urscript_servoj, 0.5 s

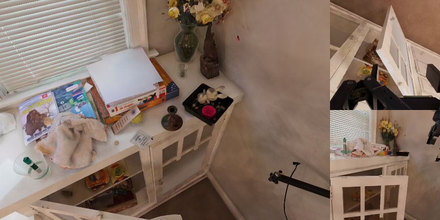R joints 0 -52 -1 -160 -6 124 -9, 348 -24 501, 24 -5 -97, -18 98 -9, 73. Camera 307 4 1153, 45 -43 -78, -69 -72 1
servoj([-0.0080, -0.9033, -0.0224, -2.7892, -0.0982, 2.1566, -0.1620])
rq_move(44)

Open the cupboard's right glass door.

servoj([-0.2016, -0.3906, -0.1038, -2.6984, -0.1851, 2.6983, -0.0658])
rq_move(43)
